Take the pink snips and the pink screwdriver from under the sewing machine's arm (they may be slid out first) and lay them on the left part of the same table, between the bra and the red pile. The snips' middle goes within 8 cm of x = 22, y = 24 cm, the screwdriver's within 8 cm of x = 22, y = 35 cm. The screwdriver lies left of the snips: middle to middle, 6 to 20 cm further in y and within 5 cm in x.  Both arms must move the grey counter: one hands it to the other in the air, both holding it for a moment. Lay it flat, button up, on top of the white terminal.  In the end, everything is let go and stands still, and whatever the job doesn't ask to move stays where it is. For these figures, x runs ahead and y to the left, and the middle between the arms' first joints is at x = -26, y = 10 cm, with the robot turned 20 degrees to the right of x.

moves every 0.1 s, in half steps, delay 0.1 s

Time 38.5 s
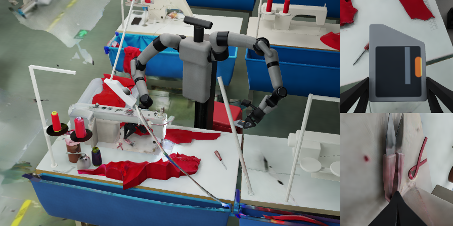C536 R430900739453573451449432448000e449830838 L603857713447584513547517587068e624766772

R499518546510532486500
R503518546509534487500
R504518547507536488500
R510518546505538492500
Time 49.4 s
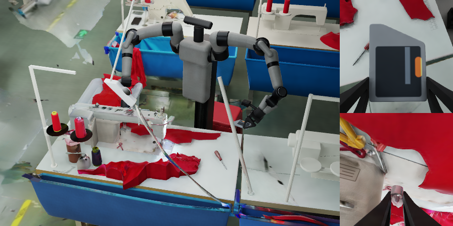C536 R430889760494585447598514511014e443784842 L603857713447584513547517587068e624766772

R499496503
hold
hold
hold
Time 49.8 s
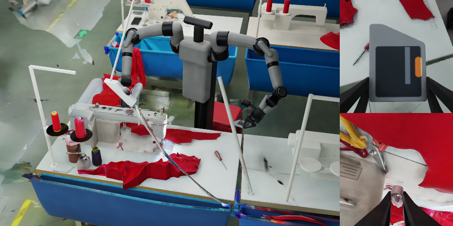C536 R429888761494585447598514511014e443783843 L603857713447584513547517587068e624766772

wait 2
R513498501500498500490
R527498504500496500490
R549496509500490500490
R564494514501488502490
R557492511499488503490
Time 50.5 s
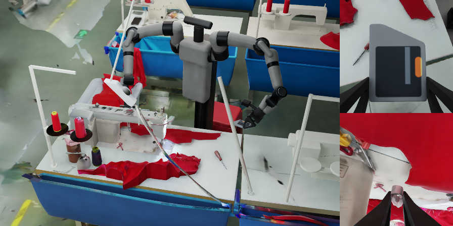C536 R437887762497585447598512514014e444782844 L603857713447584513547517587068e624766772

R555490508499488503490
R559492510499488503490
R570492510498486501490
R547494506498490501490
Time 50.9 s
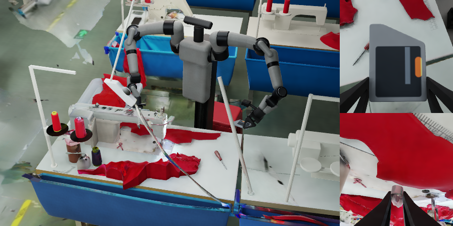C536 R451886765502585448597512523014e445779846 L603857713447584513547517587068e624766772

R542494502499494503490
R555496500499494503490e506488487
R578496500498490501490e505490482
R554494492498492501490
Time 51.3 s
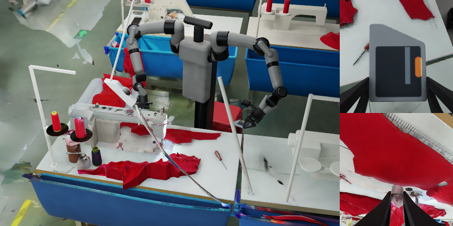C536 R460886767503586448595513527014e445778846 L603857713447584513547517587068e624766772

R552492481
R559498484
R579500483
R562500486
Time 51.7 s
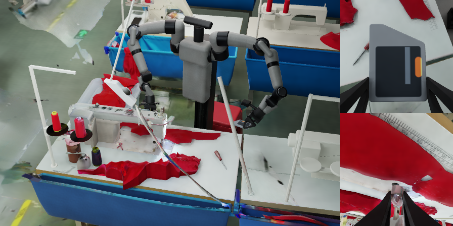C536 R471885765503585448595515529014e446778843 L603857713447584513547517587068e624766772

R555500486
R562502486
R585502484
R563502488
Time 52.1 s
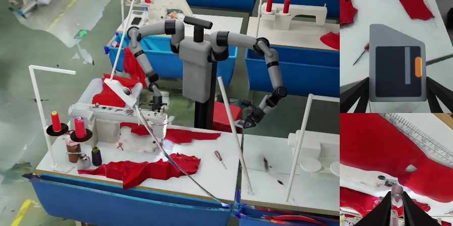C536 R483884762502585447594515529014e446779838 L603857713447584513547517587068e624766772

R556504483
R561504477
R583502473
R561502484
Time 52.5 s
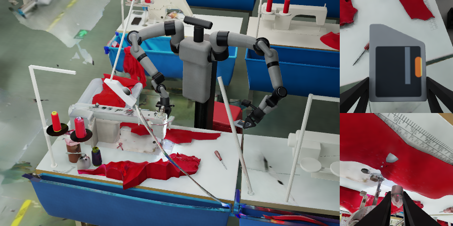C536 R494884758502585447594516529014e446783831 L603857713447584513547517587068e624766772

R557504482e503536467
R561506473e507544460
R578506466
R558506479
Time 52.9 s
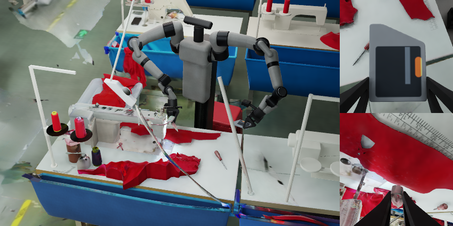C536 R505884754503585447594515530014e447790824 L603857713447584513547517587068e624766772

R549506473
R553508464
R571506455
R555504474
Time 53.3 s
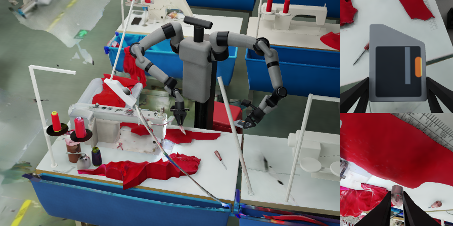C536 R516885748503585447594515530014e450795815 L603857713447584513547517587068e624766772

R544506469
R545510455
R558506439
R549504466e527534468
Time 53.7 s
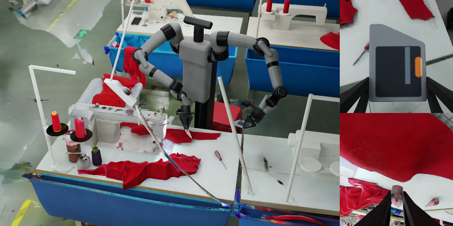C536 R524886740503585447594515530014e455801807 L603857713447584513547517587068e624766772

R542506466e528534470
R541512452
R553508435
R547502458
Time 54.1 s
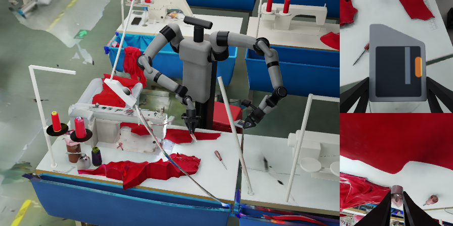C536 R531888731503585447594515530014e462806800 L603857713447584513547517587068e624766772

R542504461
R538510447
R541508431
R542502459
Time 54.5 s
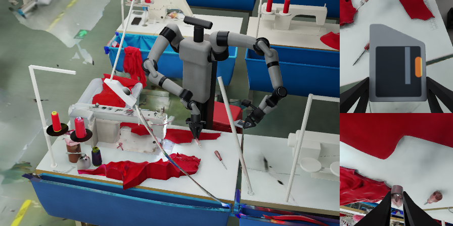C536 R537889721502585448594516529014e470809793 L603857713447584513547517587068e624766772

R540506458
R533518443
R533516436
R538522452
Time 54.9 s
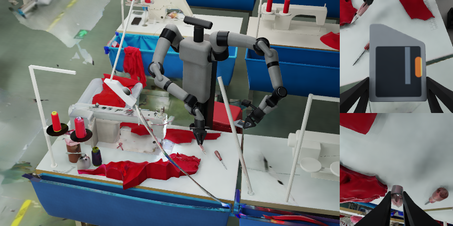C536 R542892711502585448594515529014e480812787 L603857713447584513547517587068e624766772

R538534459
R526536474
R520528487
R517518496
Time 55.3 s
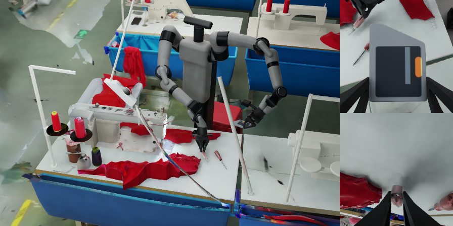C536 R545898704502585448594515529014e489814784 L603857713447584513547517587068e624766772

R514510496
R508504497
R506502498
R508500497499498498521
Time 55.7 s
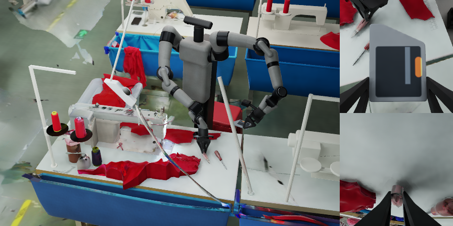C536 R546900704503585448594515530014e491816784 L603857713447584513547517587068e624766772

R508498497499498498521
R506500498497500499518e499510503
R506500498e498510504
hold
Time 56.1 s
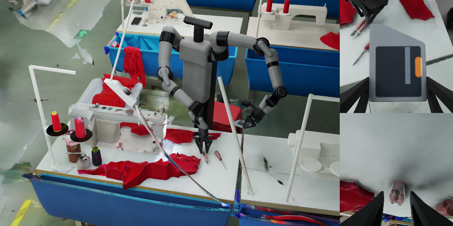C536 R547900704504585447594514530033e491816784 L603857713447584513547517587068e624766772

hold
R496498498
R497486507
R498474516
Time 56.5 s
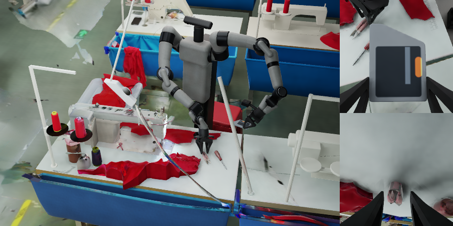C536 R548900704504585447594514530033e491816784 L603857713447584513547517587068e624766772

R494448532
R483426537
R484428531
R485442524
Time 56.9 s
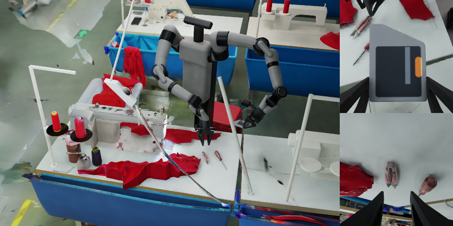C536 R549888710506584447594513531033e483813786 L603857713447584513547517587068e624766772

R484474515
R489492505
R494502502
R494504502
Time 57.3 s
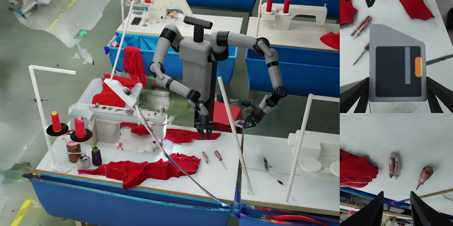C536 R548883712505584447594514531033e479811787 L603857713447584513547517587068e624766772

R495502503
R495502503
R494502502
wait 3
R498492508498496501540 L487504501498504501490
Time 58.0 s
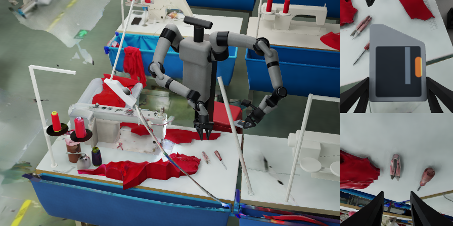C536 R547883712505585447594514530033e479810787 L603857713447584513547517587068e624766772

R497482518497492502540 L473506503498506504490
R494468535494484506540 L448510507494510506490
R489460545493480507524 L428514510494514509490
R485464540493482507512 L434514512495512508490
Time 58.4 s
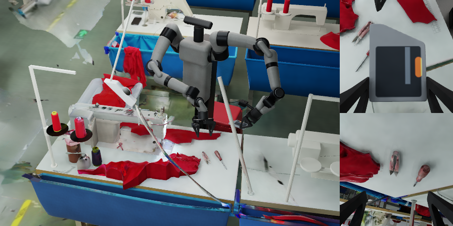C536 R547878717507583445592517537082e475807789 L596858714445583514551520584068e624766772

R485464536493482507500 L436514508494512506490
R488460541494480509500 L433516510493514507490
R491454546491476508500 L424516511494514509490
R493456540491476508500 L420516513494514509490
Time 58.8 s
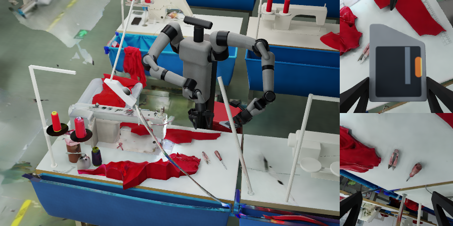C536 R545870725510581442585523547089e468800793 L583861716443580515557526578068e622767769

R492460539493478507500 L425516513494514509490
R493460533491478508500 L425516513494514509490
R496460534491476508500 L424516515495514508490
R496466531493478507500 L428516520497512507490
